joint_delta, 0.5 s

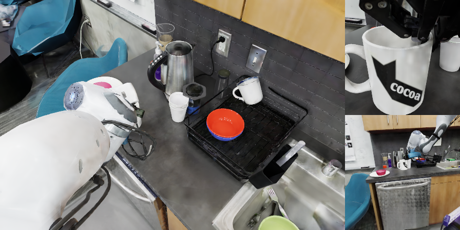R joints -44 26 49 -116 -80 160 72, 707 66 270, 62 -5 -78, -8 -100 0, 11. Camera 227 -279 910, 60 25 -76, 37 -93 -1

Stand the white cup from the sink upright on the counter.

R573565468555440465556489
